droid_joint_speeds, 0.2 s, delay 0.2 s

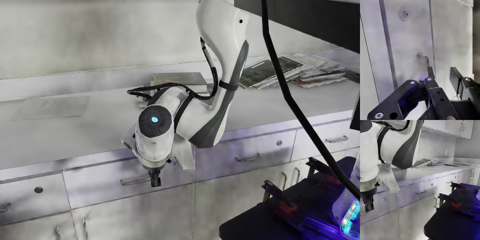R joints 22 36 18 -123 -88 139 48, 476 310 -38, 52 -26 -82, -75 33 -58, 29. Camera -155 640 504, 74 -50 -45, -56 -83 0

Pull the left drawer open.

[0.06, 0.11, -0.04, 0.10, -0.14, -0.03, 0.04, 0.67]
